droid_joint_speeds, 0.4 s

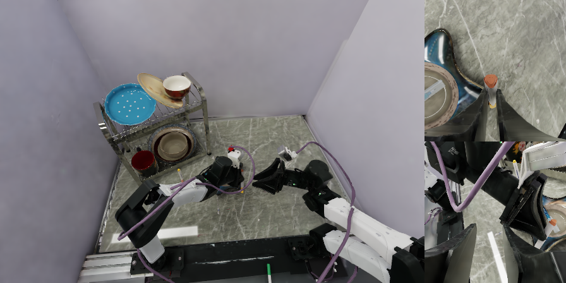R joints 17 55 21 34 -55 21, 205 -88 233, 30 96 1, 90 -27 -34, 36. L joints -48 98 51 17 8 -19, 282 -57 109, 47 -73 -49, -66 -66 35, 11. Camera -97 78 850, 63 -2 -78, -7 -100 -3

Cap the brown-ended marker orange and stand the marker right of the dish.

[0.00, 0.07, -0.08, -0.13, -0.11, -0.02, 0.59, -0.03, 0.71, 0.66, 0.14, 0.56, 0.69, 1.00]
